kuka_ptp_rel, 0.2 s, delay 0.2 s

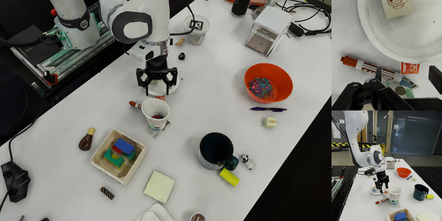R joints -5 12 3 -149 -72 164 113, 450 0 54, 23 -26 -94, 70 71 -3, 69. Camera 783 -306 764, -32 34 -88, 73 68 -1

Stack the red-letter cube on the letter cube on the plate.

PTP_REL {A1 -0.07, A2 -0.07, A3 0.01, A4 -0.06, A5 0.05, A6 0.08, A7 -0.09}
GRIP(69.1)
